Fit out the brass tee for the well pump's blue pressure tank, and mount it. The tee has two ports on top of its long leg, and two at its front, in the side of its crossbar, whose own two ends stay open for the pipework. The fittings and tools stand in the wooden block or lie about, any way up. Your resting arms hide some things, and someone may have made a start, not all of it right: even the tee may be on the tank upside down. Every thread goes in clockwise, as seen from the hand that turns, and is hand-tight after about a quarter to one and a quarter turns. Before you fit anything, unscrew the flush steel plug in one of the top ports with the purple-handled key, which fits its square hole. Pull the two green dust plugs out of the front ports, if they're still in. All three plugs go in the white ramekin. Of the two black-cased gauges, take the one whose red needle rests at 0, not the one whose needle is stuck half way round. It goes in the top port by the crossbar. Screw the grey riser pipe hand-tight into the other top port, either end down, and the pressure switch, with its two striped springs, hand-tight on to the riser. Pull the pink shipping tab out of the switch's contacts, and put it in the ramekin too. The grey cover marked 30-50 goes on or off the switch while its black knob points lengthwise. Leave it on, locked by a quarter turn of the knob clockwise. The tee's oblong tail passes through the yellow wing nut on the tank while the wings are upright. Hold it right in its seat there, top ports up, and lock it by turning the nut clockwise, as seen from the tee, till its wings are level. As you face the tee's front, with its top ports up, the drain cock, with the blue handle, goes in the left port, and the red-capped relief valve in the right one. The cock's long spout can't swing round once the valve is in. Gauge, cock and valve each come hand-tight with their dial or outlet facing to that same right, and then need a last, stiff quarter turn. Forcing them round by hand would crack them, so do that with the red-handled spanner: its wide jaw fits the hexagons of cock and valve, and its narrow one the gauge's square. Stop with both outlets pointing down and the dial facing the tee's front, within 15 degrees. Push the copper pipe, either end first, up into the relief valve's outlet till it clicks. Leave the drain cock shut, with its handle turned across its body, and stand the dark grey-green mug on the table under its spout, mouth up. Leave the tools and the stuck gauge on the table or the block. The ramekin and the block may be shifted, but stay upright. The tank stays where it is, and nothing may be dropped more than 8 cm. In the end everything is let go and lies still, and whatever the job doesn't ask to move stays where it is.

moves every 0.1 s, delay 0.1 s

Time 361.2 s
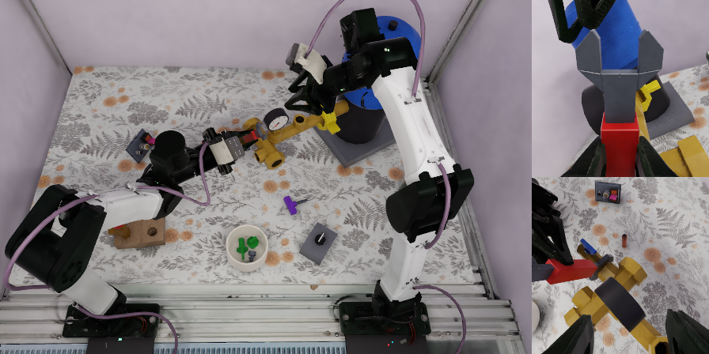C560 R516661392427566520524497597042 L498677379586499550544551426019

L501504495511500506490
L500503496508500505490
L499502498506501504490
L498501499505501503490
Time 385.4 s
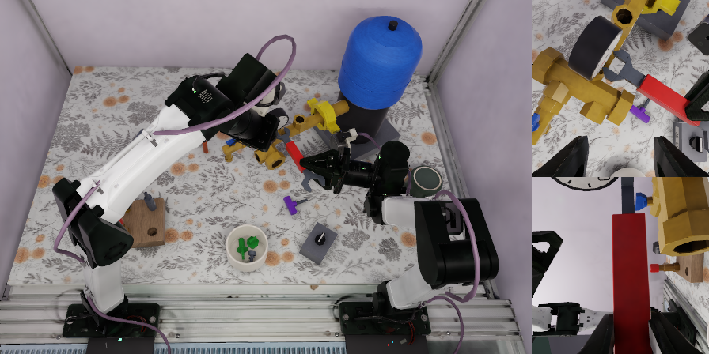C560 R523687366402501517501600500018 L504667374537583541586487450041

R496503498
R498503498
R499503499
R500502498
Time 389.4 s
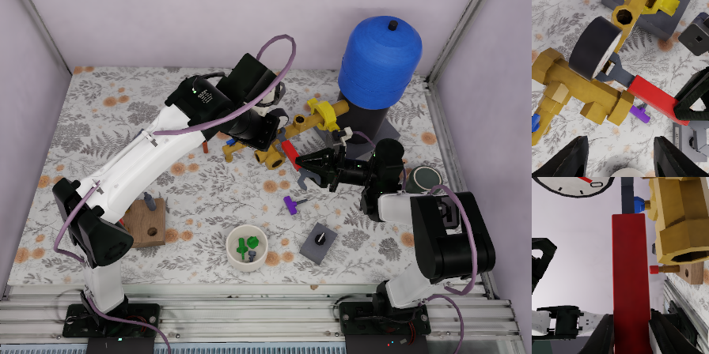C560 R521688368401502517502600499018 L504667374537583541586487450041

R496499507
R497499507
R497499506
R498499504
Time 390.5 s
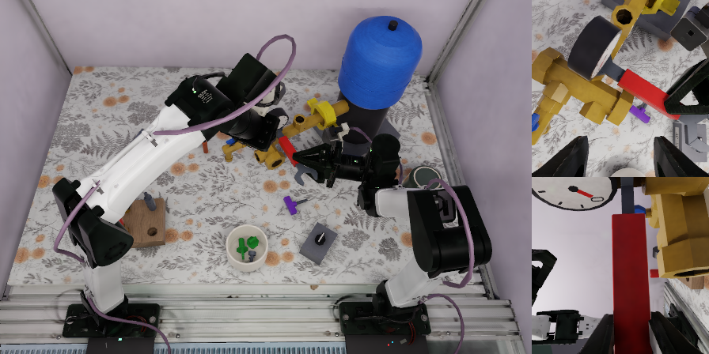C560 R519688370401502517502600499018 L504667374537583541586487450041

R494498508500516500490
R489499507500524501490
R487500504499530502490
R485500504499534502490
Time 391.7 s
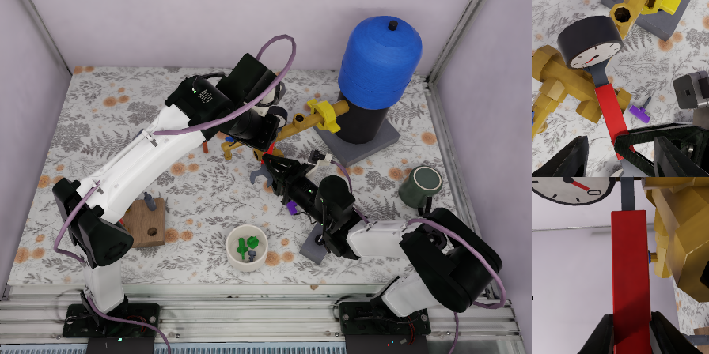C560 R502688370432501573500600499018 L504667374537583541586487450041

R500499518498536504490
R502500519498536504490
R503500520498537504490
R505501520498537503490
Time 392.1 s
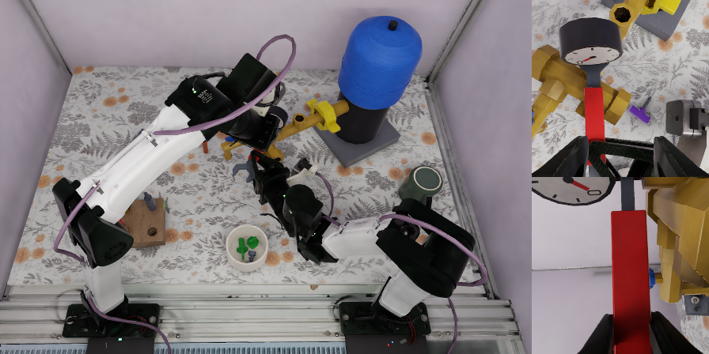C560 R496688373455501589499600499018 L504667374537583541586487450041

R507501520498537503490
R505500520499535503490
R504500519499531504490
R508500515500524504490
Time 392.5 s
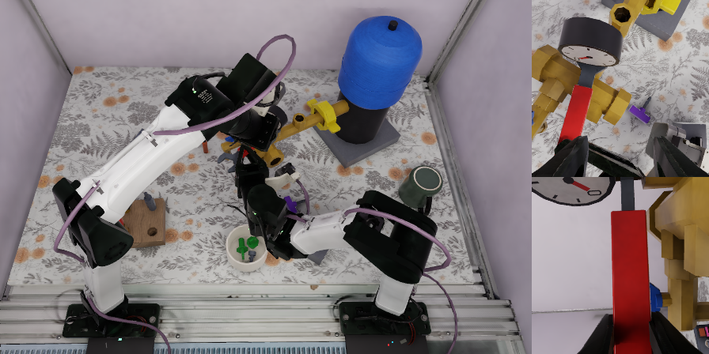C560 R491687377482501598498600499018 L504667374537583541586487450041

R508499514500521504490
R508499513500519504490
R507498513500519504490
R508498511500516503490
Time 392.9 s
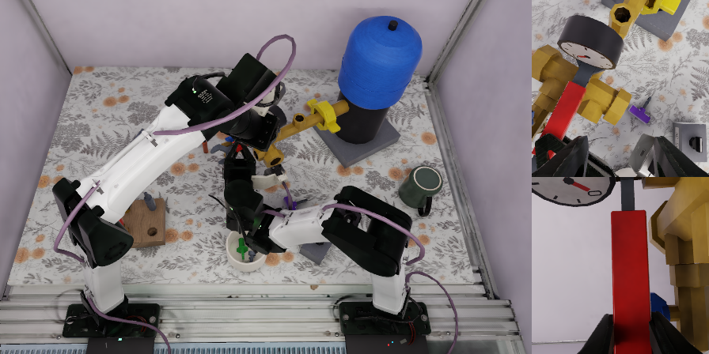C560 R489687381499500600497600500018 L504667374537583541586487450041

R507498510500513504490
R506498509501512504490
R505497510501512504490
R504497509501511504490
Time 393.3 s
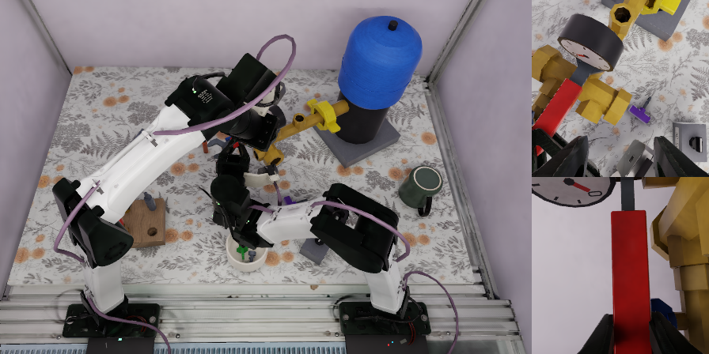C560 R488687383510500600495600500018 L504667374537583541586487450041

R506497507501508503490
R507498506501505503490
R507498505501503502490
R507498504501503502490
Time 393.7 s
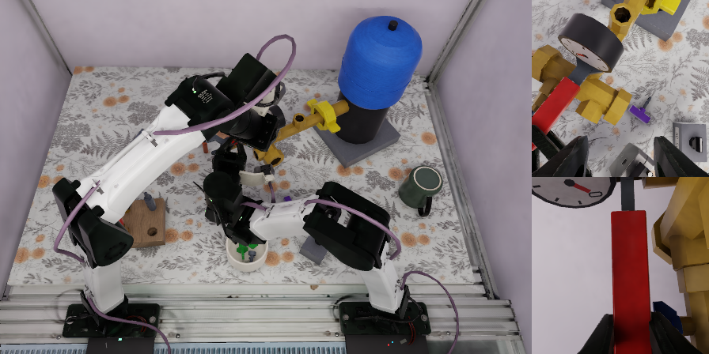C560 R488687384515500599495600501018 L504667374537583541586487450041

R507498504501503502490
R507498504501503502490
R506498504501502502490
R506498504501502502490
R506498503500502502490
R506498503
R506498503
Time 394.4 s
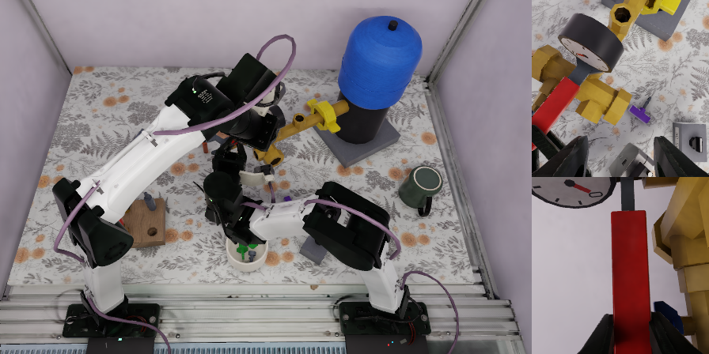C560 R488687384516500599494600501018 L504667374537583541586487450041

R506499503
R505499503
R505499503
R505499503
R505500502
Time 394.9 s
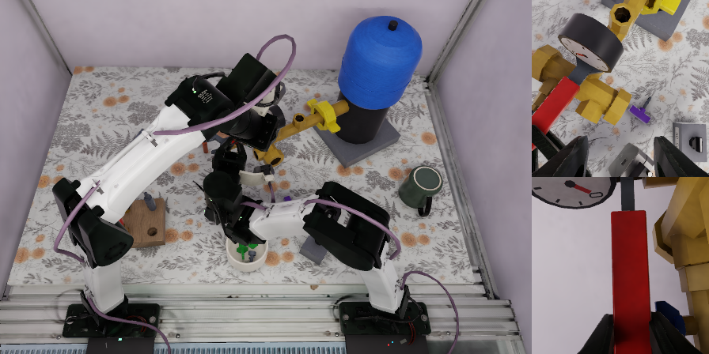C560 R488686384516500599493600501018 L504667374537583541586487450041

R505500502
R505500502
R505500502
R505500502
R505500502
R505500502
R505500502
R502498499501496499490
R499497497502490498490
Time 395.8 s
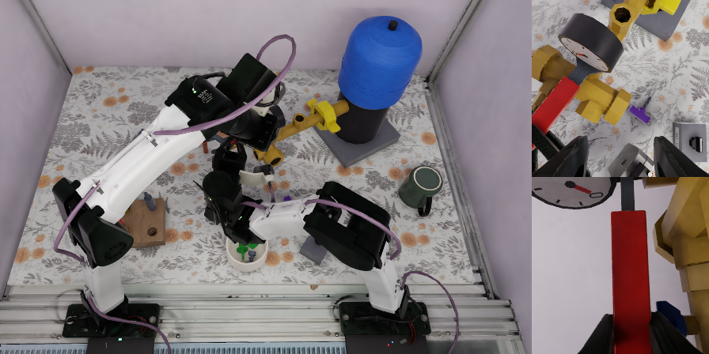C560 R488686384516500599492600501018 L504667374537583541586487450041

R503500493502488496490
R506502490501487494490
R505503493500490493490
R503503496500493493490
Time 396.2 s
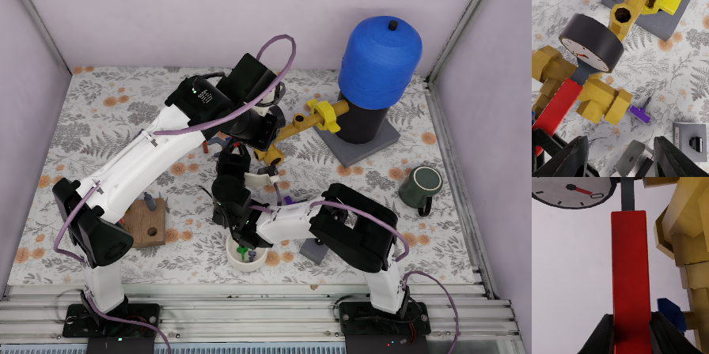C560 R489686382508499600490600501018 L504667374537583541586487450041

R502502498500496493490
R502502498500497493490
R503503498500497493490
R503503498500498493490
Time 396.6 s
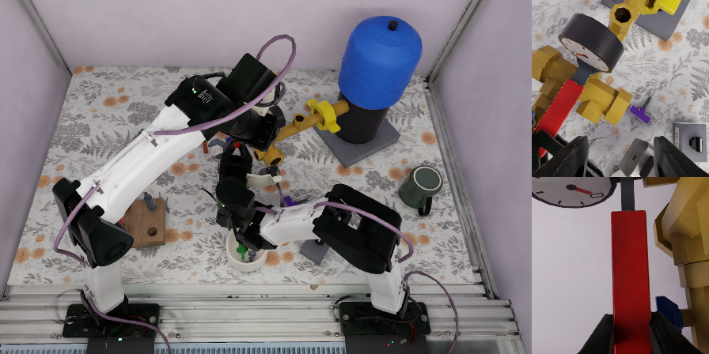C560 R489686382506499600490600501018 L504667374537583541586487450041

R502503498500498493490
R501503497500498493490
R499503496500498493490
R497503495500498493490
R495502493500498493490
R493502492500498493490
R491502491500498493490
R488502489500498493490
R488502489500498493490
R486502488500498493490
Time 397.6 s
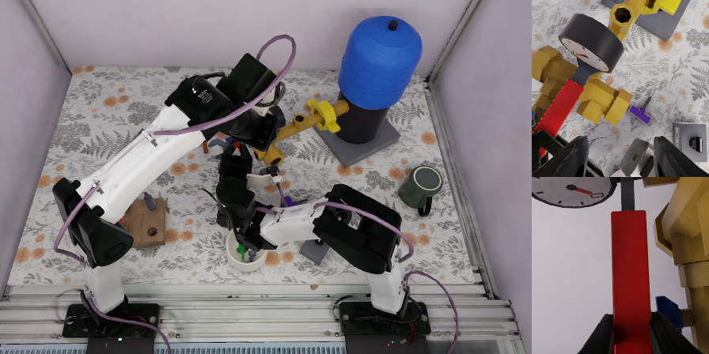C560 R489686382506499600490600502018 L504667374537583541586487450041

R483502488500497493490
R483502488500497493490
R483503488500497493490
R484502488500496493490
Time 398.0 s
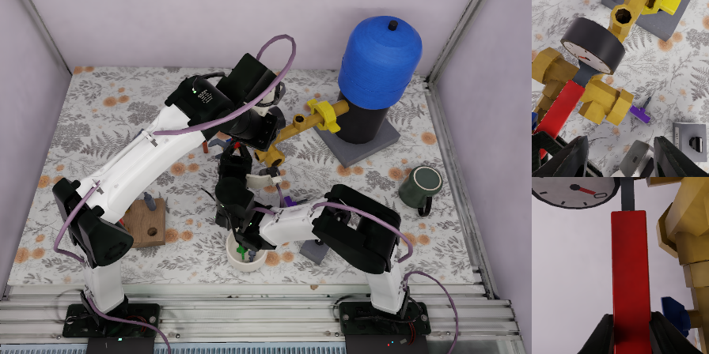C560 R489686382507499600490599502018 L504667374537583541586487450041

R484502488500496493490
R484502488500496493490
R484502488500496493490
R486502490500496493490
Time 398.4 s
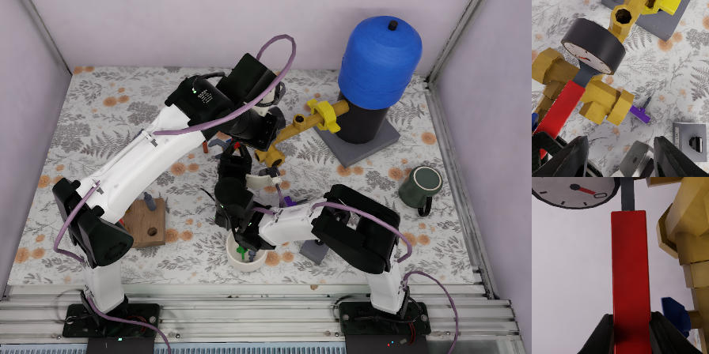C560 R489686382508499600491600502018 L504667374537583541586487450041

R486501491500496494490
R487500491500496496490
R490500494500496498490
R494500498
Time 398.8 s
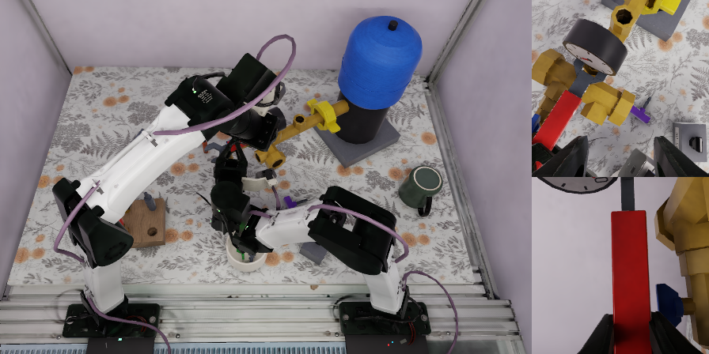C560 R486687379506499600496600501018 L504667374537583541586487450041

R498499501
R498499501
hold
R495499498
R491498495500500499490
R491497489500498495490
R492496482500496492490
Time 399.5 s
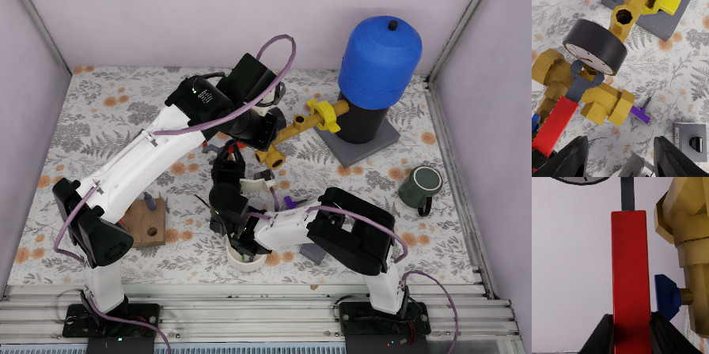C560 R485686379505499600497600501018 L504667374537583541586487450041

R506498476500494486490
R522499473499493482490
R539501472498493479490 L499499503501498500500
R544497473499492479490 L498498506502495499500
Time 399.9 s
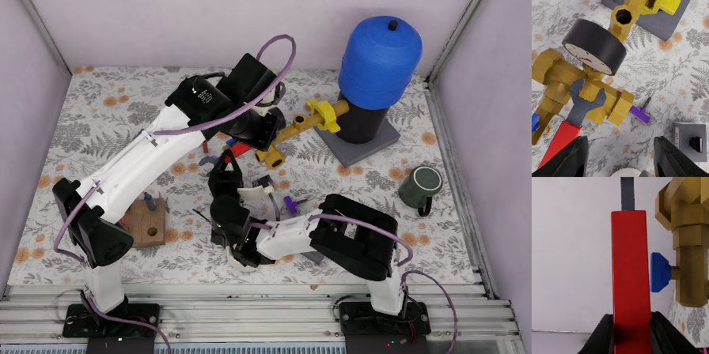C560 R486687372500499600511599501018 L504667374537583541586487450041

R535498478499493483490 L499497506503495499500
R534504478498492480490 L496499508504490500508
R537509479498492477490 L494503507504487500508
R530512482497492479490 L493504506503487501506
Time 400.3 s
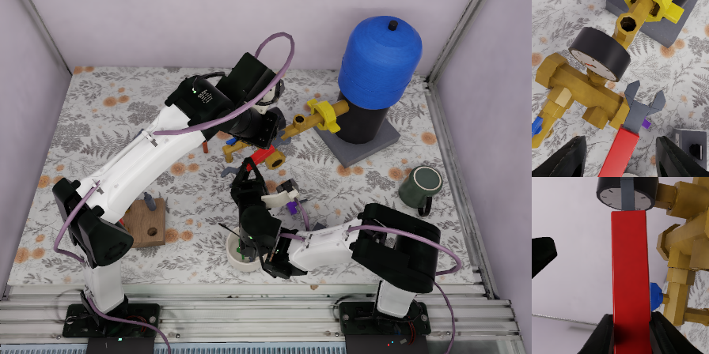C560 R497684365493499600526597503018 L503667376536582545588487454046

R532512483497491477490 L489509505503483502500
R532513483497490475490 L487508503505480502500
R538520481496488470490 L483512503506476502500
R541519481496487469490 L479513503506473502500
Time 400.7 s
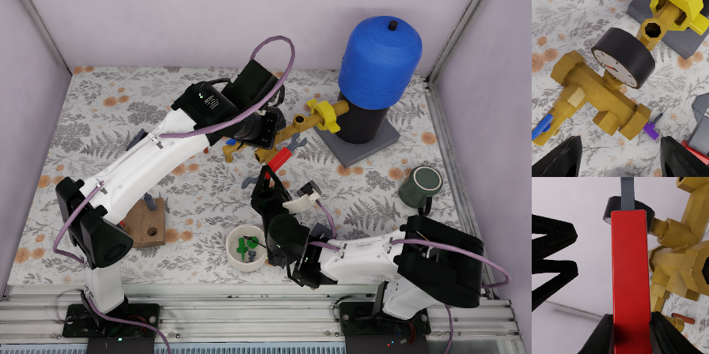C560 R507683360486501599542591505018 L502671378527582551594489467049

R537519485497486469490 L477509505508471502500
R534524486496485467490 L476506506509470501500
R530530489496484465490 L476507505509470502500
R526534490495482464490 L475509505508470503500
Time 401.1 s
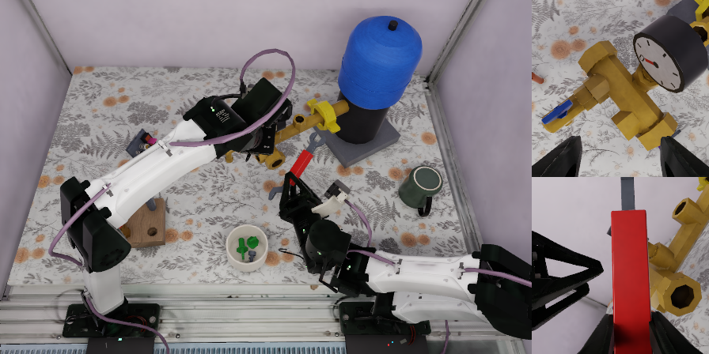C560 R519679355475502597558581513018 L497675378512580559599493489049

R522535491496480465490 L475511504508470503500
R518537492496479465490 L473516504507470505500
R512536493497476466490 L475524503505471508500
R507534494497474468490 L476530503503472510500
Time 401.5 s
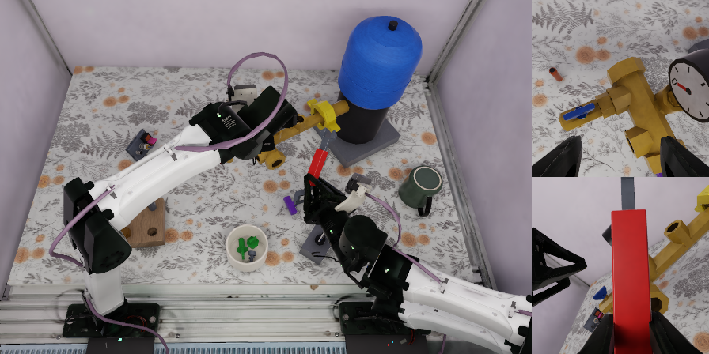C560 R529677354463505593572564525018 L493675380498575566598490514049

R507529500499477471490 L478530503502474510500
R506522504499479475490 L480522503504475509500
R501514501500483484490 L482509502505481507500
R499505503500485489490 L485504501505486506500
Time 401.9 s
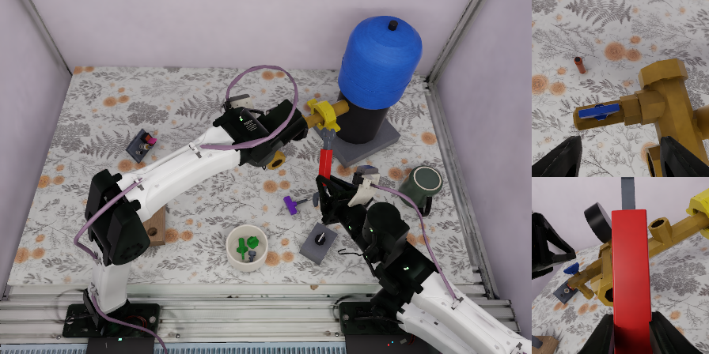C560 R536682357454515587583543536018 L490684381480574564593494536049

R497500504501487492490 L487503500504490506500
R500498508501490493490 L489504501503491507500
R503498510501493495490 L491505501502493507500
R501499508500493496490 L492506500501495508500
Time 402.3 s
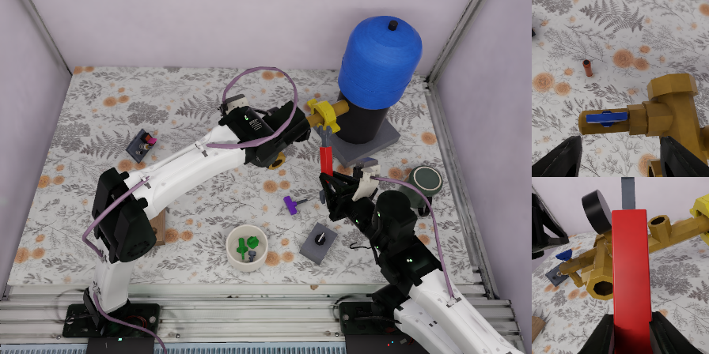C560 R537683359448519583583534544018 L489684382474572564589492545049

R500498507500494498490 L491505498501497508500
R500496507501495498490 L491502498501498508500
R500497507501496499490 L492502498501498508500
R501496508501496499490 L492502498500498508500
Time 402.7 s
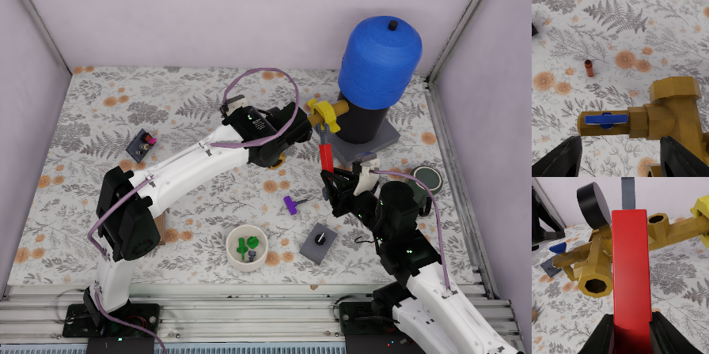C560 R538684362446523581583529548018 L488685382472572564588492547049

R501494507501497501490 L493502498500499507500
R501492505502498502490 L495502499500499505500
R499491503502499503490 L496501499500500503500
R499491502502499503490 L498500499
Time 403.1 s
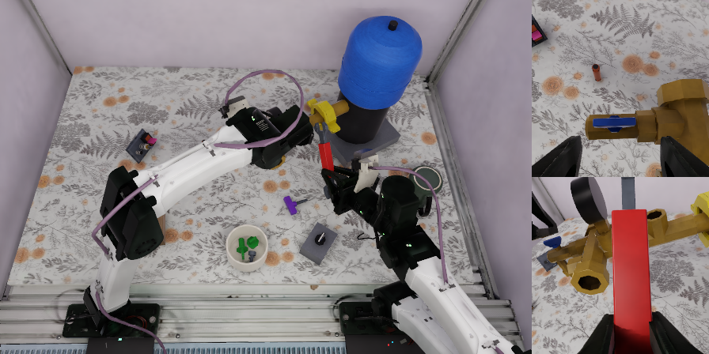C560 R538685363445525579583527549018 L487685382468570564587496548049

R500491502502500503490
R500491502502500503490
R500492502502500503490
R501494502501500503490
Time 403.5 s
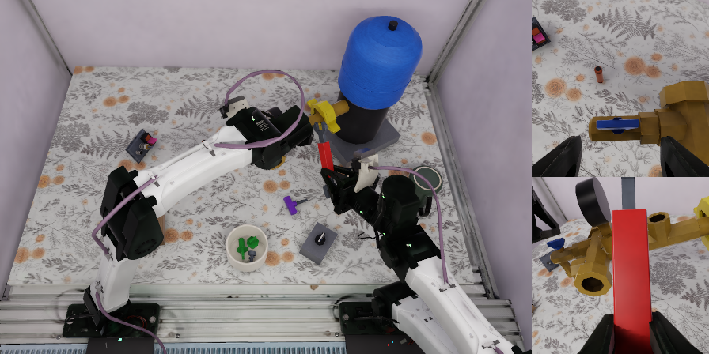C560 R538684363444523579582527551018 L487685382467569564587497549049

R501497501
hold
hold
hold
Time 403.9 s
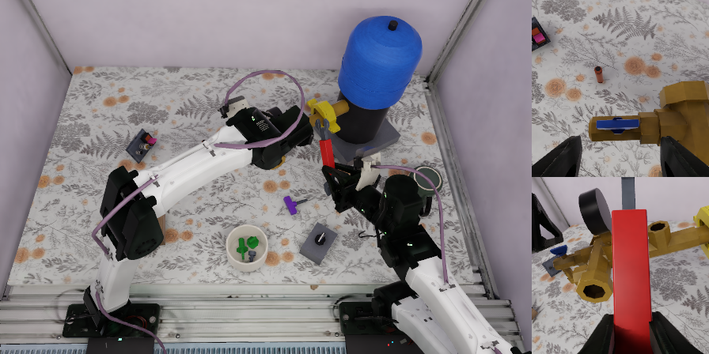C560 R538683364443521580582527551018 L487685382467569564587497549049

hold
hold
hold
hold
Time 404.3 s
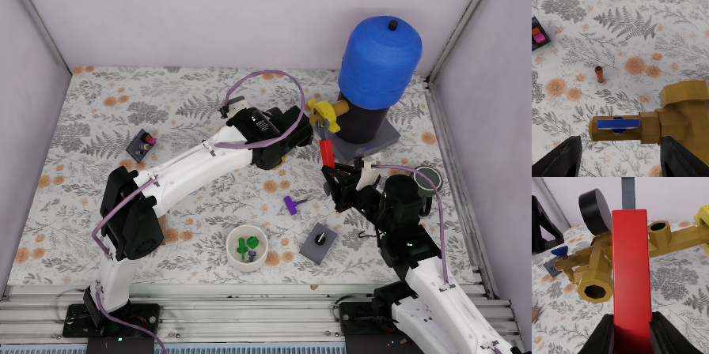C560 R538683364443521579581528551018 L487685382467569564587497549049

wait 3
L501503500500499499500
L501505501500498499500
L501507504501497499500
L500509507501497499500
L499511509
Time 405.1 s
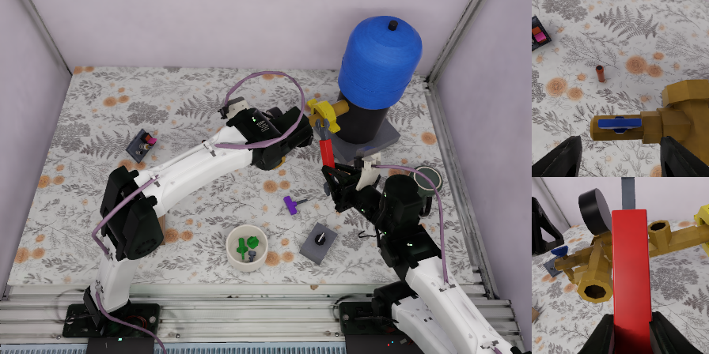C560 R538683364443521579581528551018 L486685381466569564587497549049

L498513510
L498514511
L498514513
L498510512
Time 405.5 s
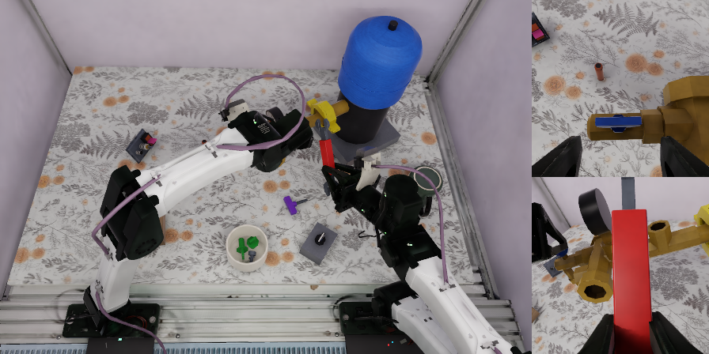C560 R538683364443521579581528551018 L487688382466569564587497549049

L496509513
L495509512
L495510512
L494510511
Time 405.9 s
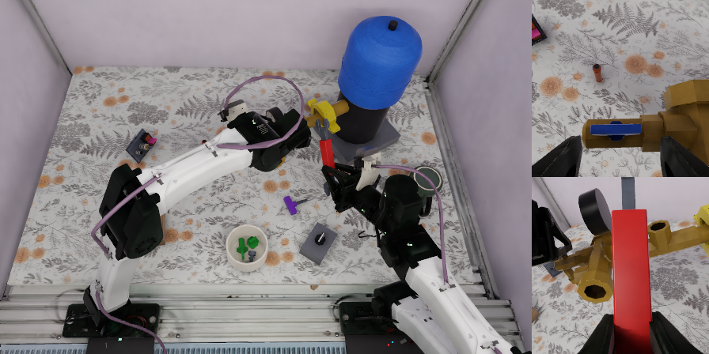C560 R538683364443521579581528551018 L486690383466569564587497550049

L494508511499498500500
L494506509
L496503508
L497503507
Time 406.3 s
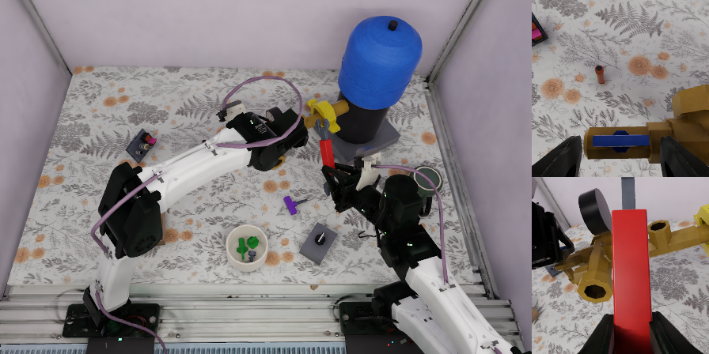C560 R538683364443521579581528551018 L485692384465569563586498550049

L499503506
L499503506
L499503506
L499503506
L500502505
